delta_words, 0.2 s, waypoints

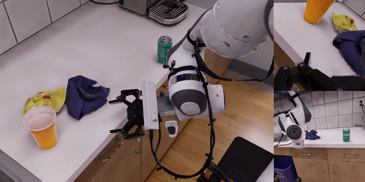R -83 699 584, -92 37 11, -7 -45 89, 87. Camera 949, 0 71 71, 100 0 0

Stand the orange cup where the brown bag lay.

R left 29 up 10 near 23 tipnear 11 cw 3 tipleft 1 close 1
